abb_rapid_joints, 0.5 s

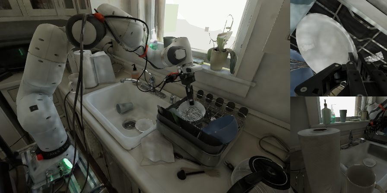R joints -4 29 -17 -93 -19 124 53, 633 -302 123, -7 -41 -91, 86 44 -26, 6. Camera 4 -594 577, 58 61 -54, 73 -69 -1
MoveAbsJ [-4.4,29.0,-16.9,-93.2,-19.3,124.2,53.0], vmax, fine, tool0;
g_MoveTo 6.3;

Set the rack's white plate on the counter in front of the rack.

MoveAbsJ [-3.0,26.5,-16.9,-91.3,-19.0,119.7,52.7], vmax, fine, tool0;
g_MoveTo 0.3;
